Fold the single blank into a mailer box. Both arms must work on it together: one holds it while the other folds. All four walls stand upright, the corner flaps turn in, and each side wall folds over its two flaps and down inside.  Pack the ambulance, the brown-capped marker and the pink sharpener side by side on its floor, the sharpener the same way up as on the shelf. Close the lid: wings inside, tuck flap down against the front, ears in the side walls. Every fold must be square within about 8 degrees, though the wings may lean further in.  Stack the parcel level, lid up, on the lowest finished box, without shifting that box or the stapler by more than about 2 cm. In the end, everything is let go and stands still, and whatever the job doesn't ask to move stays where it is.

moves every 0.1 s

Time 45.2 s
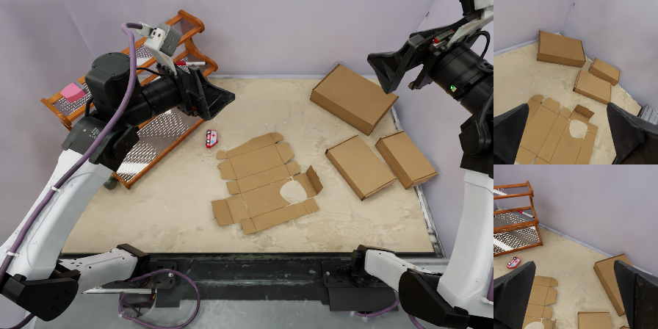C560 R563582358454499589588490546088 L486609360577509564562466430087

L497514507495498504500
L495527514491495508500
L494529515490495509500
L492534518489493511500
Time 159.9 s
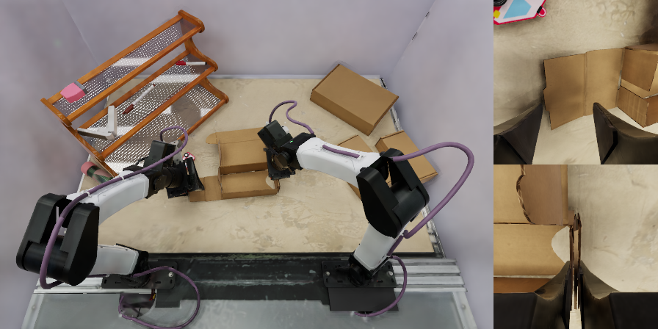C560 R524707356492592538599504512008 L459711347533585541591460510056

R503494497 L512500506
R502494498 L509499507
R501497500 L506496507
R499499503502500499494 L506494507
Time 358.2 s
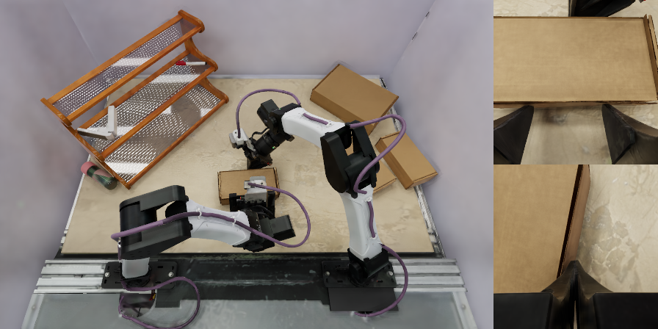C560 R501708361431564466471518594000 L503707337492544590600501508076

R502496493
R502495494
R502495494
R501495494
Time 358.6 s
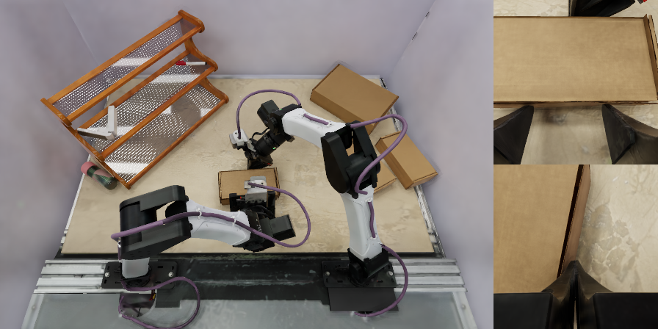C560 R501708361431565467471517594000 L503707337492544589600501508076

R501496494
R501496494
R501497494
R501499494
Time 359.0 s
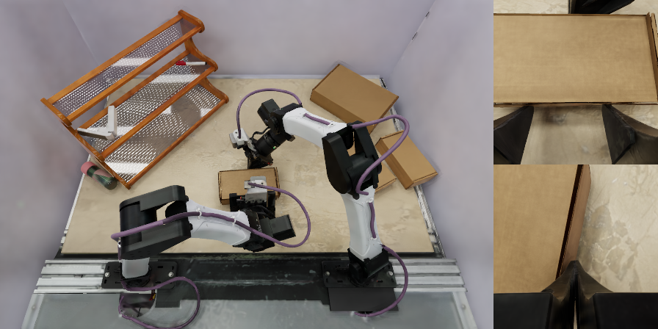C560 R501707361431565468471517594000 L503707337492544589600501508076

R501500495
R501500495
R500500495
R501497495 L499496501
R501494495 L499492501
R502492495 L501490502
R504490496497502500500 L502488502501501500500
R508491498497503500500 L505487503501502500500
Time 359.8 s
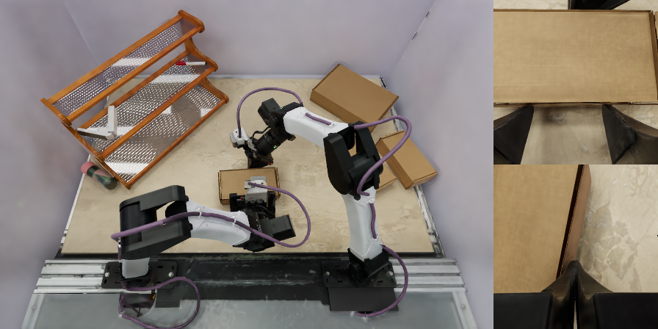C560 R501705360431565468471517594000 L503707337493545589600502507076

R512493499497504500500 L508486504501503500500
R511497499497504499500 L509486504502503499500
R512500500497504499500 L510486505502503498500
R511501500497504500500 L510485506502502498500
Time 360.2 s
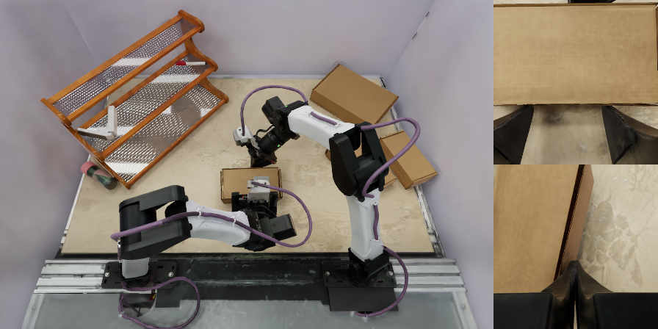C560 R504703360430565469473517595000 L504707337495545589600504504076

R511501501497505500500 L510485506502502497500
R511500502498505500500 L511484506503502497500
R510500502498505500500 L511483507503502497500
R510501503498505500500 L511483508503502497500
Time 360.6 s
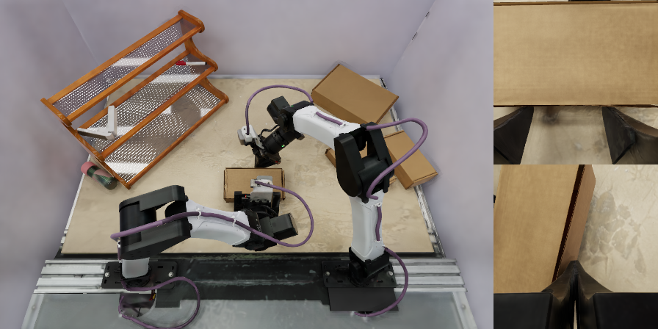C560 R507702360430565471476517596000 L506707337498546589600505500076

R508502503498504500500 L509483508504501496500
R505503503498504500500 L508483508504500496500
R502504503498503500500 L506483508504499495500
R501504502 L505484507504498495500
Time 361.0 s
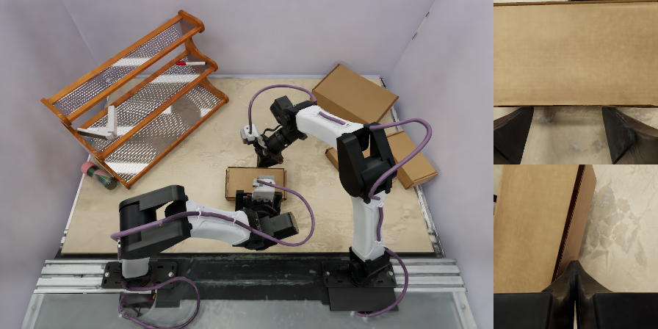C560 R509702360429565472478518596000 L507707337499547588600506498076

R501503502 L505484507504498495500
R501503502 L505484507504498495500
R501503502 L505483507504498495500
R501503502 L505484507504498495500
R500503501 L505484507504498495500
R500504501 L505484507504498495500
R500503501 L505484507504498495500
R501504501 L505484506504498495500
R501504501 L505484506504498495500
R506503502498503500500 L509481507504499495500
R511502503498505500500 L512478508504501495500
R519502504498508500500 L519475509504504495500
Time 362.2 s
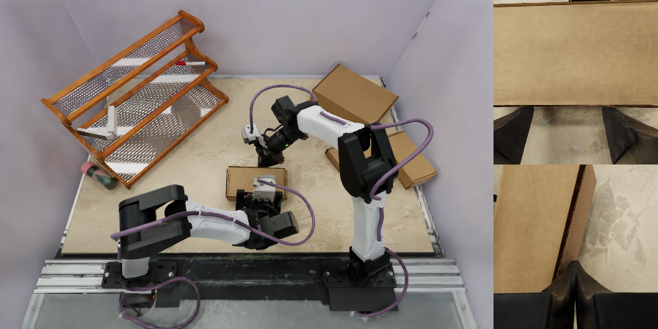C560 R510702361429565473479517596000 L508707338500547589600506496076

R525502505498510500500 L524473511503506495500
R528503506498511500500 L528474512503507494500
R529503507498511500500 L529476513503507494500
R529504507498511500500 L529479513503508495500
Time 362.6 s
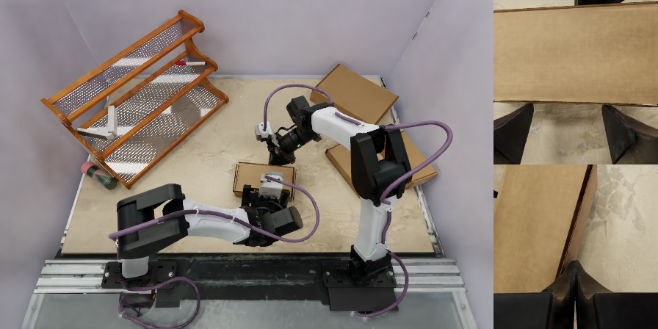C560 R519702362427565480489518598000 L513704339508547588599506488076

R528504507498511501500 L531481513503508495500
R518504505499507501500 L526483511503506495500
R516504506499507501500 L525485511503505494500
R514503506499506501500 L523488511503505495500
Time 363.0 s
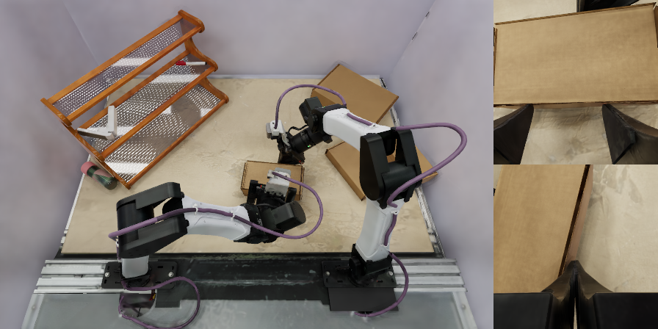C560 R526702363426565485496518598000 L518702340514547587598505481076

R515503505499506501500 L524490510503505495500
R512503505499505501500 L522491509503503495500
R510502504500505501500 L521492509502503495500
R508503504500504501500 L519493508502502495500
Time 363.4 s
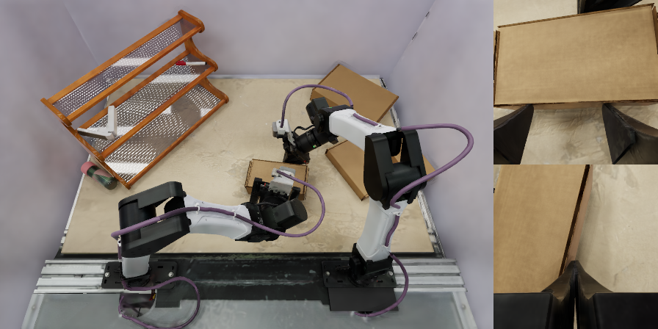C560 R530702363425565488500519598000 L521701341518546587597506477076

R509503504500504501500 L520493508502503494500
R510502505500505501500 L521492509502503494500
R510503505499505501500 L521492509502503494500
R510503505499505501500 L521491509501503494500
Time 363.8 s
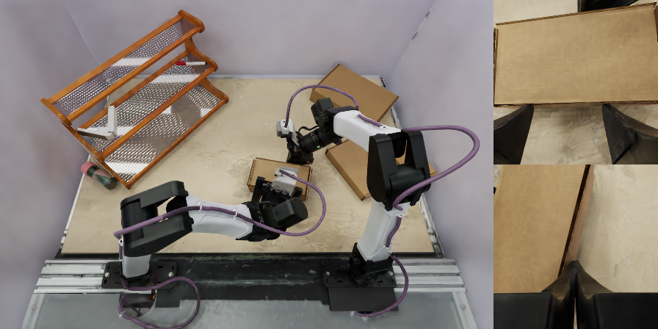C560 R532702364425565490503519598000 L523702342520546586596507474076

R506503505500503501500 L519490509502501493500
R504503504 L517490507502501493500
R502503503 L516491506502500493500
R501503503 L515491506502500493500
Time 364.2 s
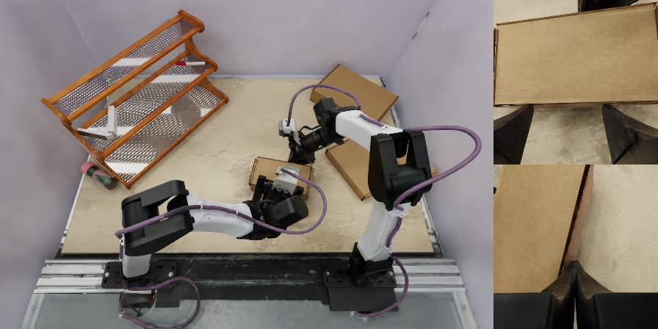C560 R533701364425565491505519598000 L524702342521547586596507473076

R501503503 L515491506502500493500
R501503503 L515491506502500493500
R500503502 L515491506502500493500
R500503502 L514491505501500493500
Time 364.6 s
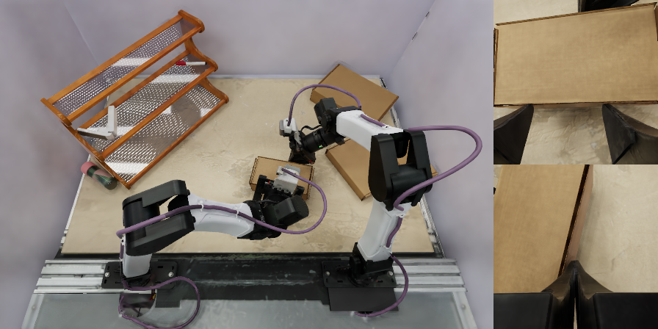C560 R534702364424565492505518598000 L524702343521546586596507472076

R499503501 L513491505501500493500
R499503501 L513491505501500493500
R499503501 L513491504501500493500
R499503501 L513491504501500493500
R504505500499504501500 L517494504502503493500
R510508499499507501500 L520497503502506493500
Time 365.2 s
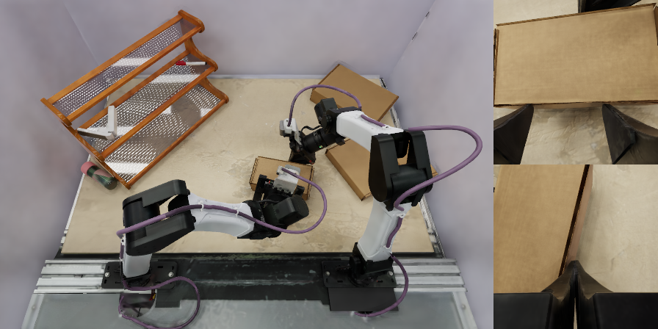C560 R534702364424565493506518598000 L525702343522546586596507472076

R514510498499509501500 L523500502502508493500
R515510498499510501500 L523501501502509492500
R514511499499511501500 L522502501503510492500
R514512499498511501500 L522502501503511492500
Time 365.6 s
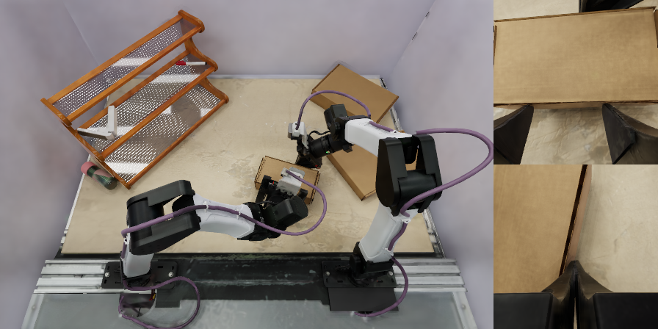C560 R539704363424565499514518597000 L527704342528546584593507465076

R516509500498512501500 L524501501503512491500
R518507501499513501500 L526498501502513491500
R520505500500514501500 L527496500502515491500
R521503500500515501500 L528494499502516492500
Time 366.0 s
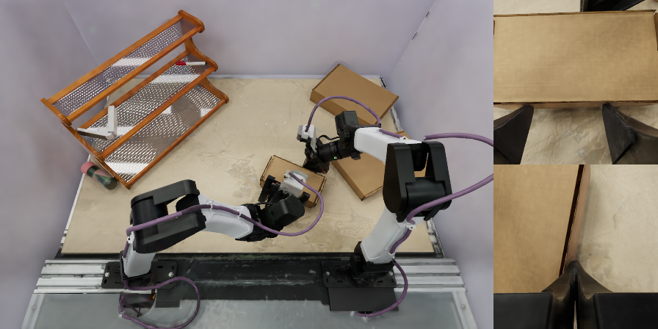C560 R545706362424564508526518595000 L531706342537545581589507455076

R522503500500516500500 L528494498502517492500
R522504500499516500500 L528494498502518492500
R522504500499516500500 L528494497501518492500
R522504500499516501500 L529495496501519492500
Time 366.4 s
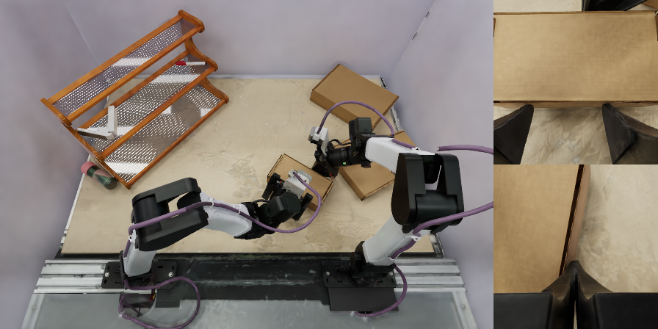C560 R552705360426565519539518590000 L535706343549544576583506444076

R522504500499516501500 L529495495501519492500
R522504500499516501500 L530495494502519492500
R522504500500515501500 L530495493502520492500
R522504500500515500500 L530494492501520492500
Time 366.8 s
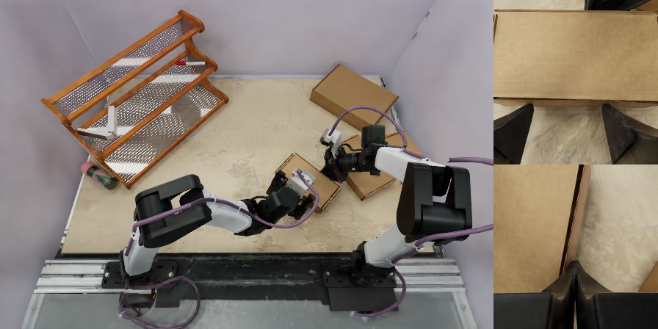C560 R559706358430564530552519583000 L540707343559543569575505434076

R522503500500516500500 L531494491501521492500
R523503501500516500500 L531493490501521493500
R517503504501512500500 L528492490501517493500
R516503505501511500500 L529491489501517493500
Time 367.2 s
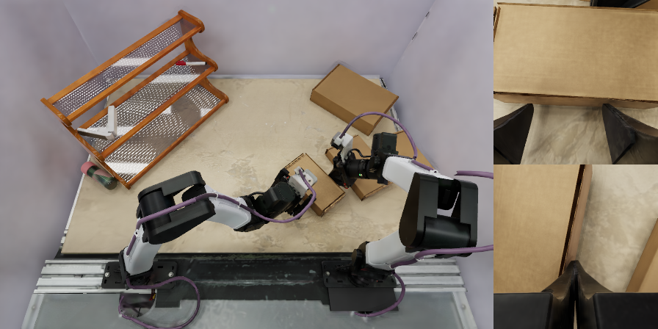C560 R565706355434565539564521574000 L543708344568543560565503424076

R515503507502510499500 L530490489501517493500
R517502506503510499500 L531490488501517493500
R514501507503508499500 L529489488501515493500
R513501509503507499500 L528488488501514492500
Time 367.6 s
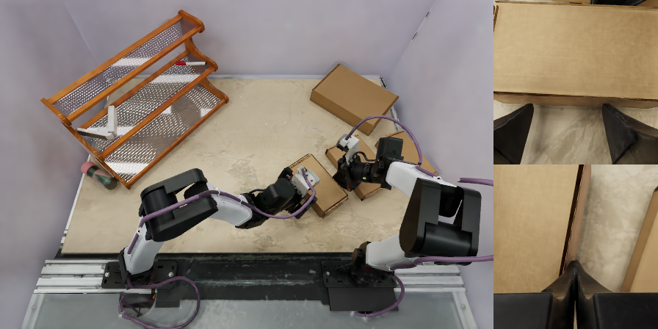C560 R568706353437565543570522568000 L545709344572543554559503419076

R512501509503506499500 L527487488501514492500
R514502509504507499500 L528487488501514492500
R514501509504508498500 L529487487501514492500
R514501509504507498500 L529486487501514492500
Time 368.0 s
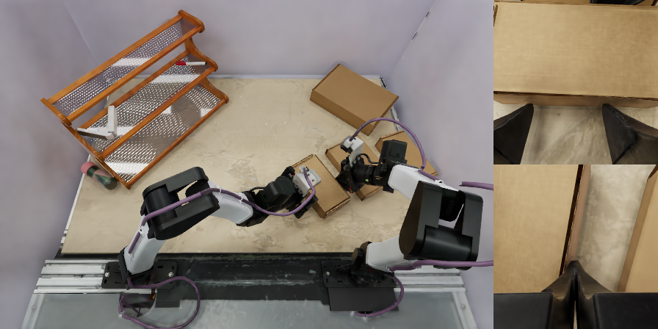C560 R571706352440565546573522564000 L547710344575543550555503416076

R511500511504505498500 L527486487501512492500
R509500512504503499500 L525485487501511492500
R507501512504503499500 L523485487501509492500
R506501512504502498500 L523485487501509492500
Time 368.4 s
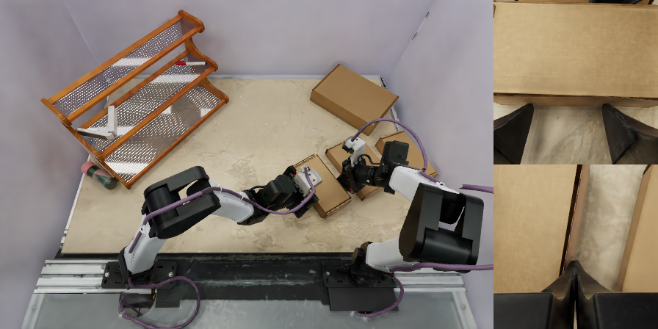C560 R571706352441565547574522563000 L548710344576543548553503415076

R506501512504502498500 L523485487501509492500
R506500512504502498500 L523485487501509492500
R506500511504502499500 L521485488501508492500
R505501510504501499500 L519485488501507492500
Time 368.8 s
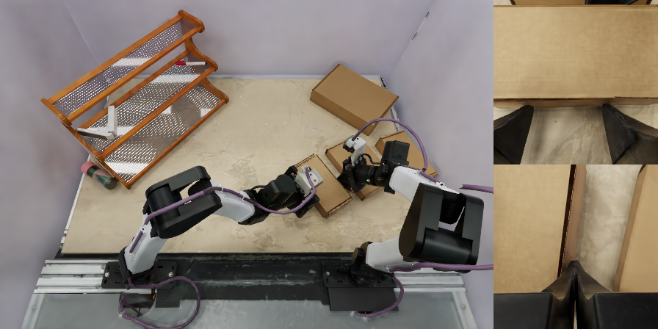C560 R572706352442565549576521562000 L549710344578542547551502414076

R504501508503500499500 L516485490501506493500
R502501507 L513487491501505494500
R500499505 L510490492500504496500
R499498504 L508493493500503497500
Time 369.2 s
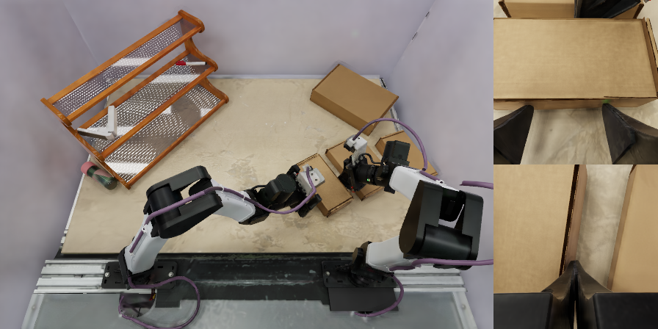C560 R573707354443565550577520561000 L552707343581538545549501413076

R499498502 L505496494
R498498501 L503498495
R498498500 L502499496
R498498500 L501500497
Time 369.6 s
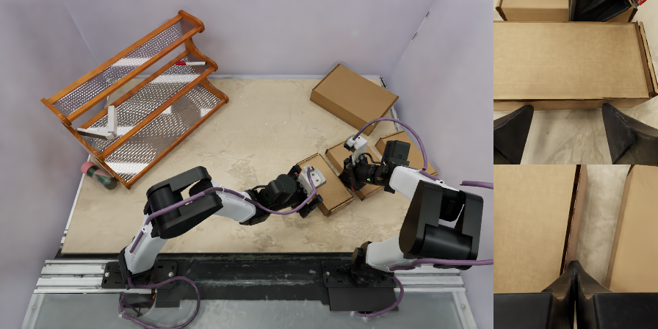C560 R574707354443565551577519561000 L552706343582537545548501412076

R498498500 L501500497
R498498500
R498498500
R498498500
